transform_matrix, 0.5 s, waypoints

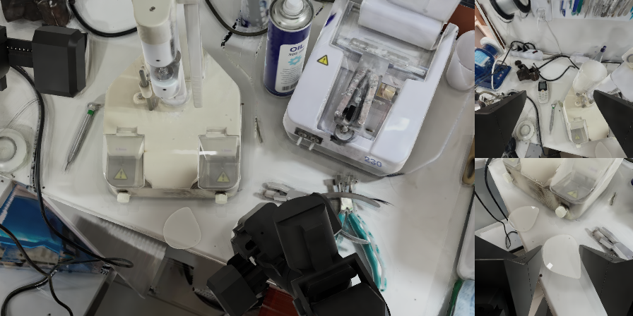R 240 -41 32, 46 51 -73, 75 -67 0, 45. L 356 225 297, 77 -3 -63, -2 -100 2, 86. Camera 37 -52 823, 37 5 -93, 15 -99 0
right matrix: 0.486 0.745 0.457 0.240 0.544 -0.667 0.510 -0.041 0.684 0.001 -0.729 0.032; gripper: 0.045
left matrix: 0.634 -0.024 0.773 0.356 -0.002 -1.000 -0.029 0.225 0.773 0.017 -0.634 0.297; gripper: 0.086

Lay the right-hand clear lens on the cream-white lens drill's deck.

right matrix: 0.560 0.575 0.597 0.269 0.390 -0.818 0.422 -0.010 0.731 -0.003 -0.682 0.102; gripper: 0.039
